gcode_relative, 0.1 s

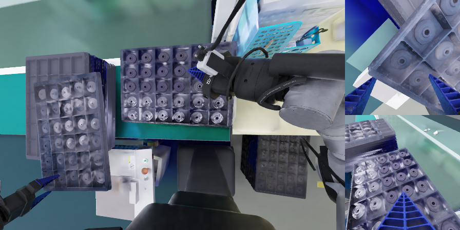R 421 33 278, 31 82 -48, 93 -36 -2, 0. L 23 575 255, 20 -6 -98, 75 -64 19, 103. Camera 295 -2 721, -1 20 -98, -1 -98 -20

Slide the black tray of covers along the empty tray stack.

T1 G91 G1 X-0.3 Y1.8 Z-0.3
T2 G91 G1 X1.8 Y1.0 Z0.1 A0.1 B0.1 C-0.4 S103.4
